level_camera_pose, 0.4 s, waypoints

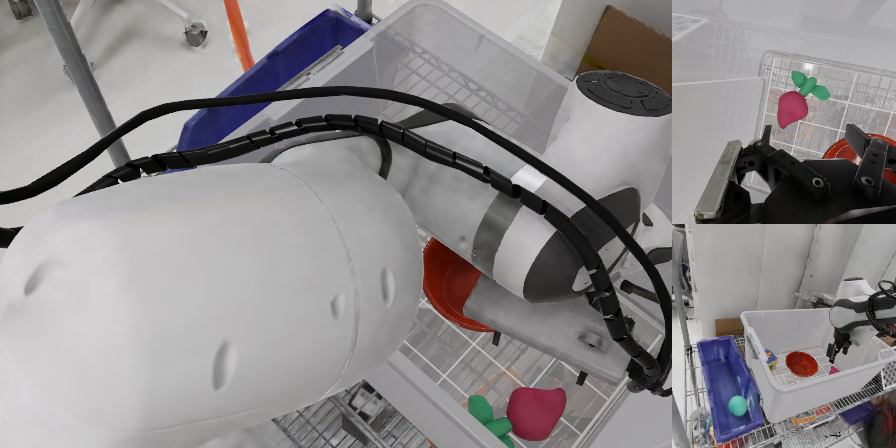R 217 693 241, 3 97 -24, -84 15 52, 88. Camera 829, 0 86 51, 100 0 0
R554673310503597476416515552088

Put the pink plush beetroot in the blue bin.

R558699303505597476412516546088
